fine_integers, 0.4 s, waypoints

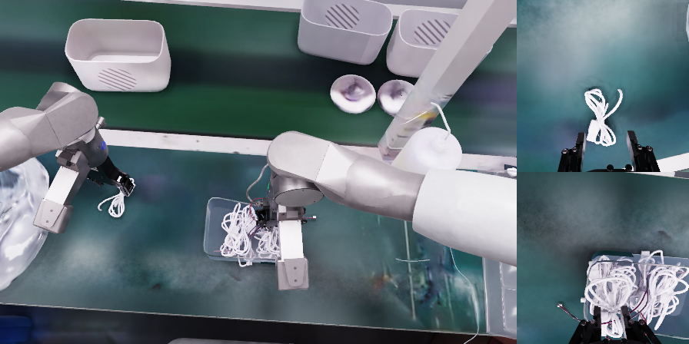R 402 -42 75, 0 0 -100, -8 100 0, 23. L 472 291 51, 0 1 -100, 28 96 1, 51. Camera 160 10 868, 40 -1 -91, 6 -100 3
40207,-4196,7472,-1273,31367,16,2310,47172,29114,5134,-4423,-31062,-104,5092

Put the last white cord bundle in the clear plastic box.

40559,-1634,7137,-1315,31380,-17,1258,47403,29782,4471,-4340,-31043,-28,5086
